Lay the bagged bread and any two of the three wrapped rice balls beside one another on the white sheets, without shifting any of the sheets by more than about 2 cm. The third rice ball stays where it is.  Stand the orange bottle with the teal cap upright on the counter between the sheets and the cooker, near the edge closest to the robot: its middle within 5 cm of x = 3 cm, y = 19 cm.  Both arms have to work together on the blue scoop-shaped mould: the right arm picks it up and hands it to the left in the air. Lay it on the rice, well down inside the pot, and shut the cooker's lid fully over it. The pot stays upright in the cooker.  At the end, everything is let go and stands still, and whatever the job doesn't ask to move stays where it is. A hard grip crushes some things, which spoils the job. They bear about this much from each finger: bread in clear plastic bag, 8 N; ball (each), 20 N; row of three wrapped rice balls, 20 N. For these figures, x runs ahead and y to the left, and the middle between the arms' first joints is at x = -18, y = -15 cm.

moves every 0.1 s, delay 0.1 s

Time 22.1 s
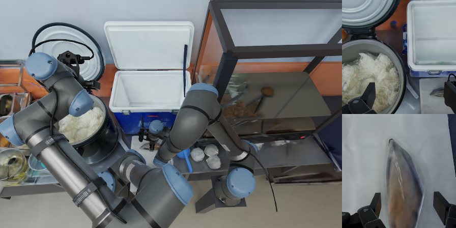C557 R468797375483598508505493600070 L408658381495587549600504504087

R517444483500500500517
R517445483
R511465489
R505485495
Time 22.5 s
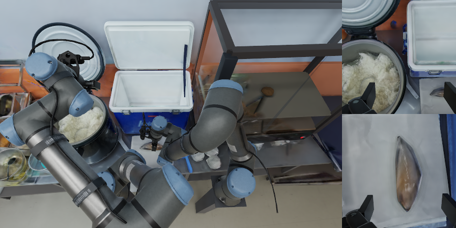C557 R474778370483598508505493600087 L408658381495587549600504504087

hold
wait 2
R520511495501497495500
R568533482502490482500
R629551467502480466500
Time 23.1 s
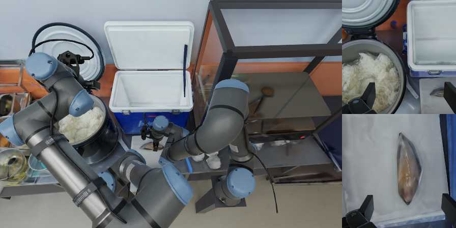C557 R479779368487599508502492600087 L408658381495587549600504504087

R601537475501484473500
R615527476500481470500
R619516479499479470500
R603512481499482474500
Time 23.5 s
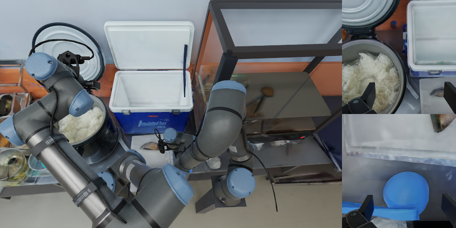C557 R530793359529595514471495596087 L408658381495587549600504504087

R556502491499490486500
R519500497499497495500
R516500497499497496500
hold
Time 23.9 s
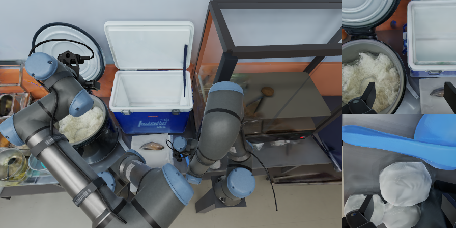C557 R544794357539591516463500593087 L408658381495587549600504504087

hold
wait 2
R502505501501500499493
R505511502501500497493
R507515503501500496493
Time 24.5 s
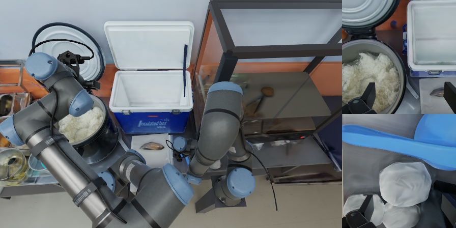C557 R544795357540590516462500593084 L408658381495587549600504504087

R506514503501500496500
R505512503501500497500
R504509502
R503508501
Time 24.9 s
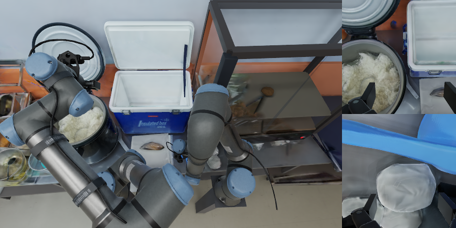C557 R547800358544588518462500593080 L408658381495587549600504504087

R504508501501500499500
R505508502
R505508502
R504507501
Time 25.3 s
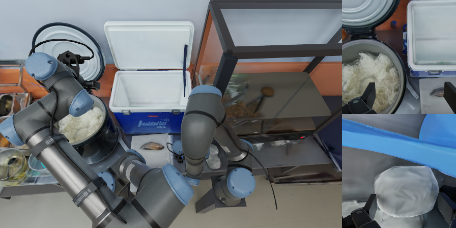C557 R548802359544588519462500593080 L408658381495587549600504504087

R503507501
R503506501
R503505501
R502504501
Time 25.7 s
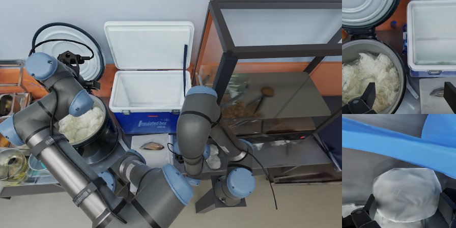C557 R549805359545588519462500593080 L408658381495587549600504504087

R502504501
R503504501
R502504501
R502503501
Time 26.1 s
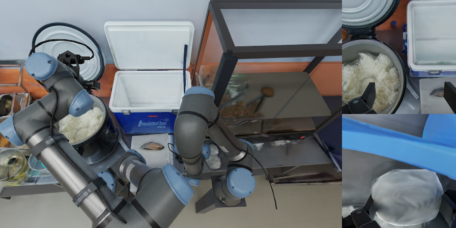C557 R550806360544588519462500593080 L408658381495587549600504504087

R502502501
R501502501
R501503500
R501503500
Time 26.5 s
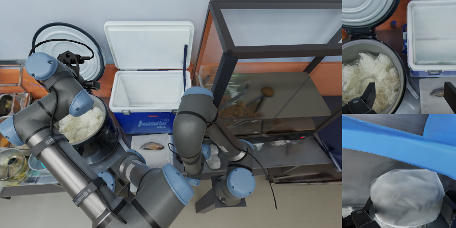C557 R550807360545588519462500593080 L408658381495587549600504504087

R501503501
R501502501
R501503501
R501503500
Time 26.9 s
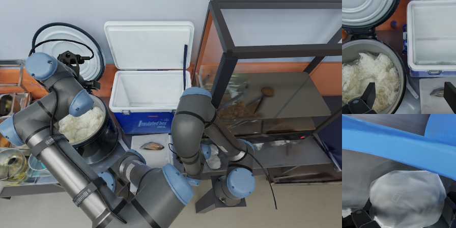C557 R551808360545588519462500593080 L408658381495587549600504504087

R502503501
R501502501
R502502501
R501502500
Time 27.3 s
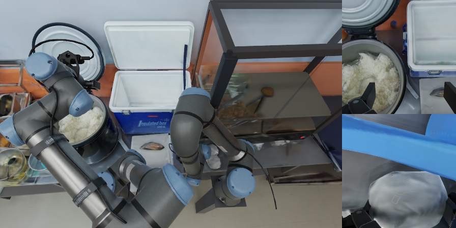C557 R551809360545588519462500593080 L408658381495587549600504504087

hold
R500501500500500500490
R500500500500500500490
R500500500500500500491
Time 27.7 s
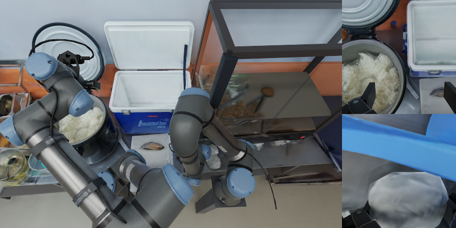C557 R551809360544588519462500593076 L408658381495587549600504504087

hold
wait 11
R499498500
R498495500
R496488499
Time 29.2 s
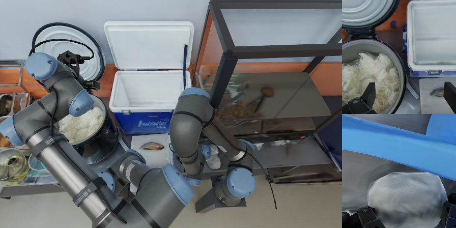C557 R551808360545588519462500593071 L408658381495587549600504504087

R495483498
R487469497
R479458496
R468453498
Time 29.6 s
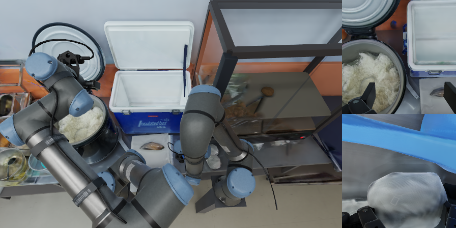C557 R548800359545587518462500593071 L408658381495587549600504504087

R464456499
R475474500
R489489500
hold
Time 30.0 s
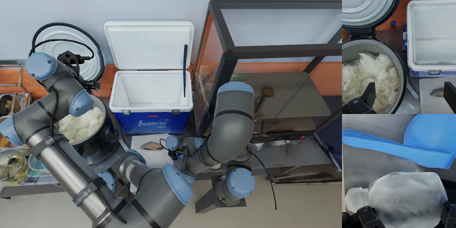C557 R538787359544588519462500593071 L408658381495587549600504504087

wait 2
R499501500500501500500
R498501499500503501500
R495502499501505502500
R492503498502508503500
R488505498503511504500
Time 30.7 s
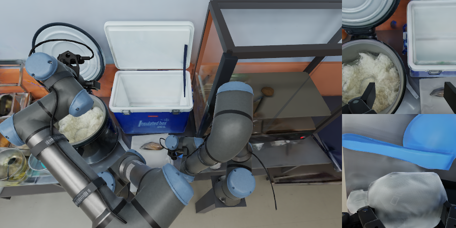C557 R537788358544588517466499594071 L408658381495587549600504504087

R486506497503514505500
R484507497503516507500
R481507496504518508500
R479508496504520508500
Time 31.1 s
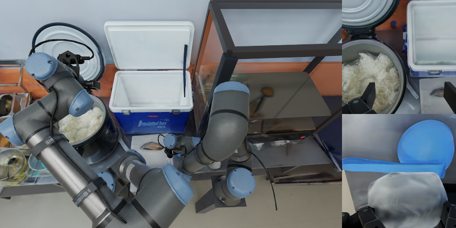C557 R531790357539591512487492599071 L408658381495587549600504504087

R477509496504522508500
R475509496504524508500
R473509495504526509500
R470509495503527509500
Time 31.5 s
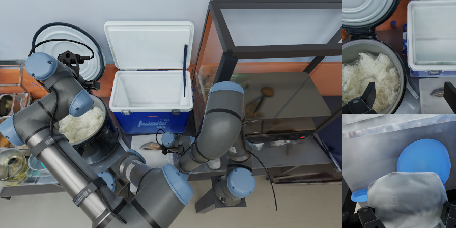C557 R522793355532595506518488598071 L408658381495587549600504504087

R469510496502529509500
R468509496502530509500
R467509496502531508500
R466508496501532508500
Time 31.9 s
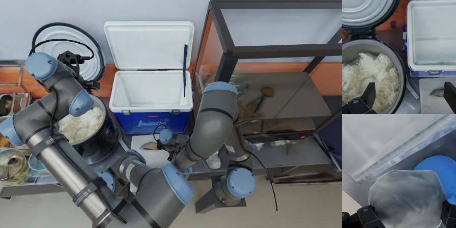C557 R512796353523597499550489586071 L408658381495587549600504504087

R465508497500532508500
R465508497499533508500
R464507498498533507500
R464506498496533507500
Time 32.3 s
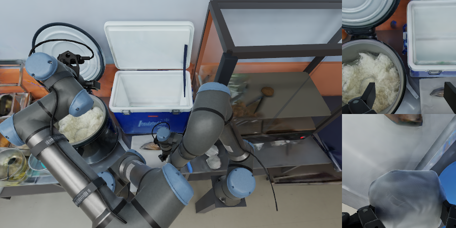C557 R499799351511599491581496559071 L408658381495587549600504504087

R465505499496533506500
R466505499495532506500
R466504499494532505500
R467503499493531505500
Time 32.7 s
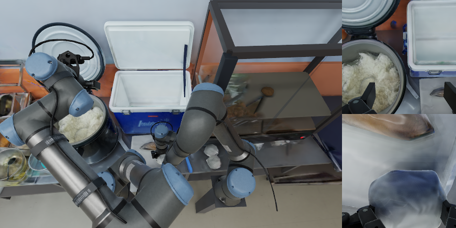C557 R486801350498599484598506520071 L408658381495587549600504504087

R468502500493530504500
R470502501492528504500
R471501501492527503500
R473500501491526503500
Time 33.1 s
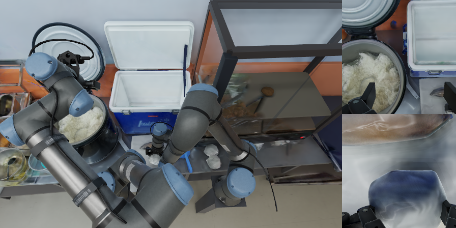C557 R473802350484596477597511478071 L408658381495587549600504504087

R474500501491525502500
R477500501491523502500
R478499501491521502500
R481499501491519502500
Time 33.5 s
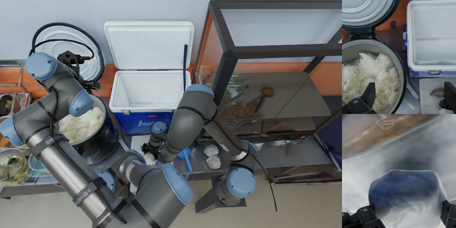C557 R465802350475593473587509452071 L408658381495587549600504504087

R482499502492517502500
R485499501493515501500
R487499501493513501500
R490499501494511500500
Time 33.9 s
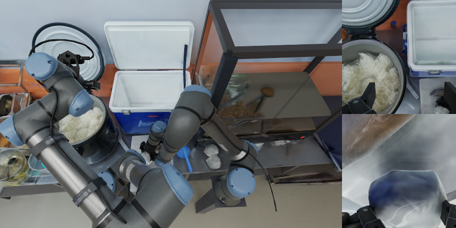C557 R459801350468590470575504434071 L408658381495587549600504504087

R492499501495508500500
R494499501497506500500
R496500500498503501500
R498500500
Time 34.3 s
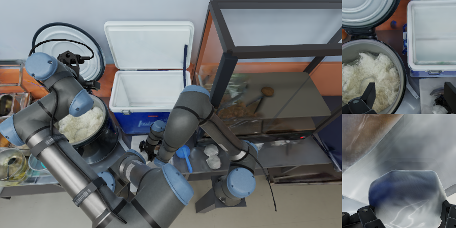C557 R456801350464588468567500426071 L408658381495587549600504504087

hold
hold
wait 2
R500506500
R500512500
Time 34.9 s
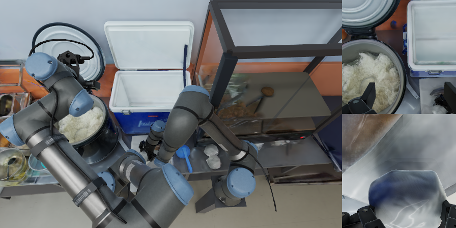C557 R456801350464587468567500426071 L408658381495587549600504504087

R500512500
R500509500
R500509500
R500508500
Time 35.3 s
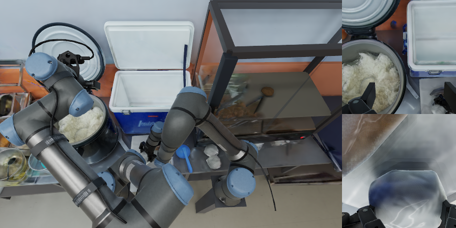C557 R456805350464587468567500426071 L408658381495587549600504504087

R500506500
R500503500
hold
R500500500500500500517
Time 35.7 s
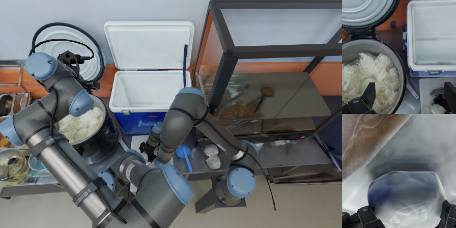C557 R456807350464587468567500426071 L408658381495587549600504504087

R500500500500500500517
R500500500500500500516
hold
hold
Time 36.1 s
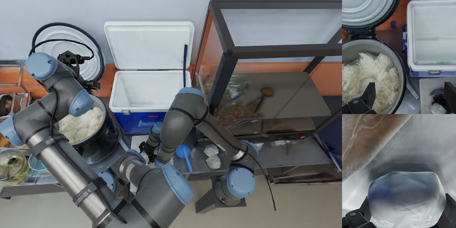C557 R456807350464587468567500426087 L408658381495587549600504504087

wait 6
R501498501
R502496501
R505489504
R507483505
R511467510
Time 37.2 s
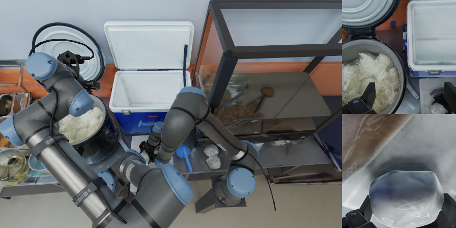C557 R457805351464587468567500426087 L408658381495587549600504504087

R515454512
R515443512
R512442509
R506463505
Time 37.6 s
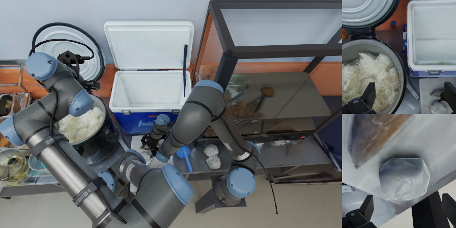C557 R462788355464587468567500426087 L408658381495587549600504504087

R503485502
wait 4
R501501499499501499500
R503501498499503498500
R506502497498505497500
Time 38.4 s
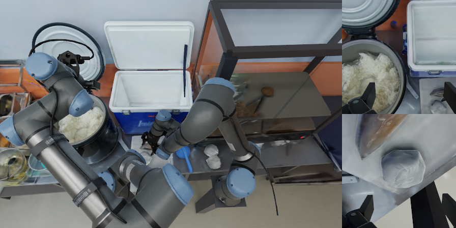C557 R463782356464587468567500425087 L408658381495587549600504504087

R510502495498508495500
R512502494497510494500
R515502492497513492500
R518503491496515491500
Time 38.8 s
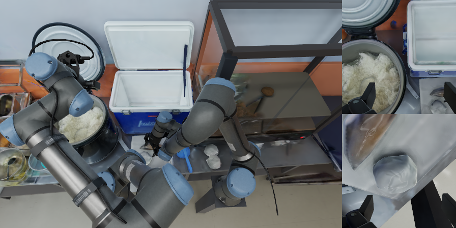C557 R467783354467589468558493419087 L408658381495587549600504504087

R520503489496518490500
R523504489496520490500
R525504488496522489500
R528504488496523488500
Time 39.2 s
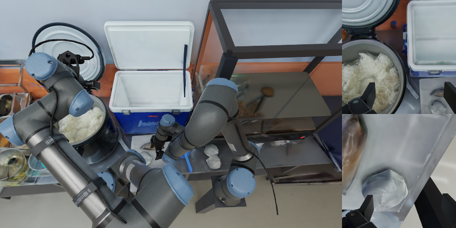C557 R477785350472592472532481407087 L408658381495587549600504504087

R530504488496524487500
R532504488496525487500
R533504488497526488500
R534503488498527488500
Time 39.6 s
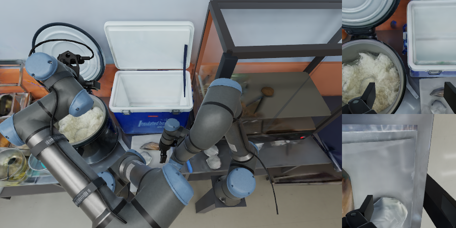C557 R489787346480595475498474403087 L408658381495587549600504504087

R535503489499527488500
R536502489499528487500
R536502490499528488500
R536502491500527489500
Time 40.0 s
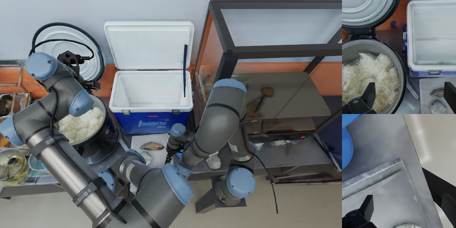C557 R500788343486597479465476410087 L408658381495587549600504504087

R536502492501526490500
R535501492502526490500
R533500493502525491500
R532500494502524492500
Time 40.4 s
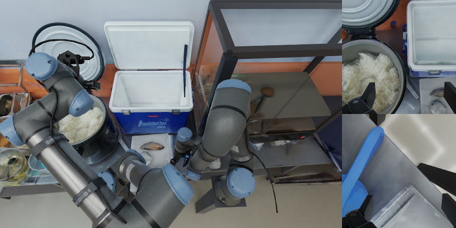C557 R516789340494599485431485430087 L408658381495587549600504504087

R530499496502522493500
R528499496503520493500
R525499497503518494500
R522500497503516495500
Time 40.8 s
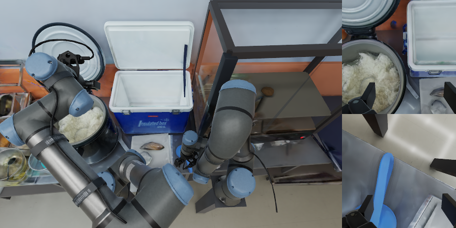C557 R525789338499599489415493448087 L408658381495587549600504504087

R518499498502514496500
R515499499502511497500
R511499499501508498500
R507499500501504499500
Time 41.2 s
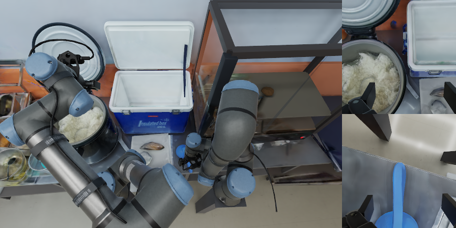C557 R532789338503600491407499463087 L408658381495587549600504504087

hold
hold
hold
hold
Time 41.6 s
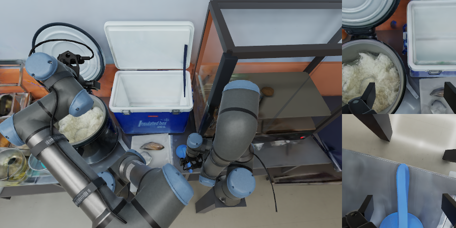C557 R533789338503600492406500465087 L408658381495587549600504504087

hold
R500506498499501499462
R502512497498501499462
R502516495496501499463
R502515496496501499479
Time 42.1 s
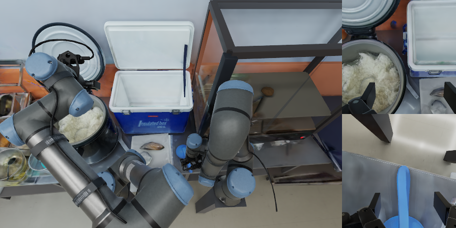C557 R534792337504599490406500466063 L408658381495587549600504504087

R502515496496501499495
R502515496497501499500
R502516496
R500516497
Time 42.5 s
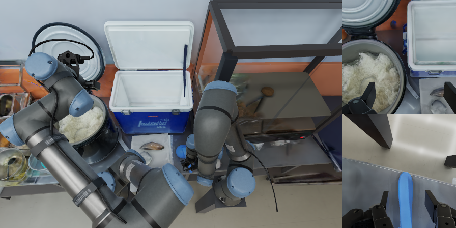C557 R535797336505599486406500467049 L408658381495587549600504504087

R501516497499500500500
R501516497
R501516497
R500516497499501500500
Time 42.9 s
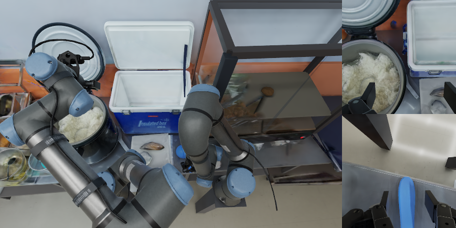C557 R536803335506599485406500467049 L408658381495587549600504504087

R500513497
R500512498
R500508499
R499507499
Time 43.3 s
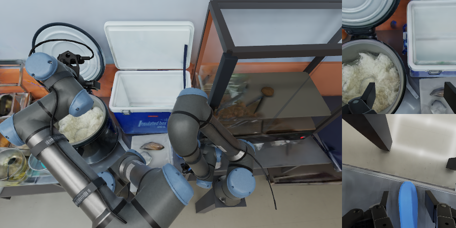C557 R536807334506599484405500468049 L408658381495587549600504504087

R499503500
hold
R499500500500500500460
R499500500500500500460
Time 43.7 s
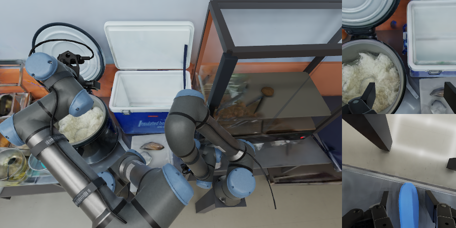C557 R536809334506599484405500468049 L408658381495587549600504504087

R499500500500500500460
R499500500500500500467
R500500500500500500474
R500500500500500500474
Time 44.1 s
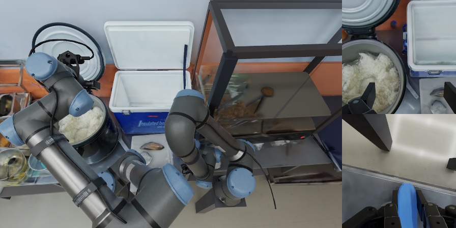C557 R536809333506598484405500468026 L408658381495587549600504504087

R500500500500500500474
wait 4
R500498500
R500495500
R500487500
R501482500
R497469500
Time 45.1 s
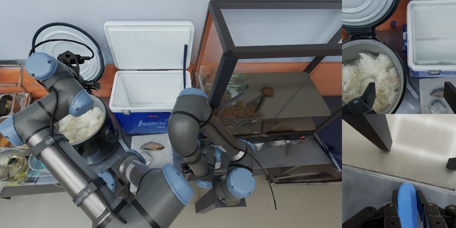C557 R536806334506599484405500468026 L408658381495587549600504504087

R494461500
R491454500
R491455500
R490455500
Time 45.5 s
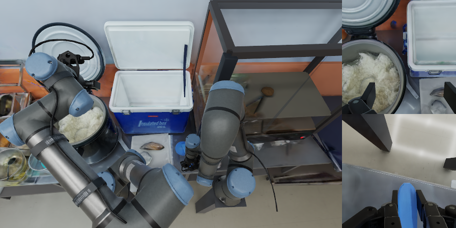C557 R534792333506598484405501468026 L408658381495587549600504504087

R490455500
R494472500
R497488500
hold
